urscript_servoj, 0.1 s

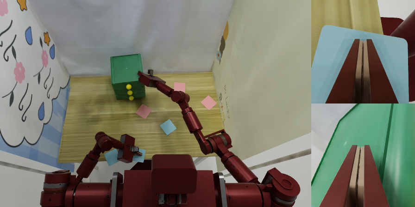R joints 151 -115 -91 -27 40 29 -5, 651 128 232, 66 68 -31, 30 -62 -73, 0. L joints 78 88 -58 -100 -48 92 49, 231 131 19, -16 -65 -74, -98 7 16, 0. Camera -1 53 1313, 40 -1 -92, 0 -100 1
servoj([2.6330, -1.9992, -1.5912, -0.4628, 0.7068, 0.5113, -0.0887]) # right
rq_move(255) # right
servoj([1.3606, 1.5339, -1.0162, -1.7532, -0.8344, 1.6026, 0.8537]) # left
rq_move(255) # left

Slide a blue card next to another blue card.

servoj([2.6362, -1.9998, -1.5940, -0.4645, 0.6766, 0.5194, -0.0661]) # right
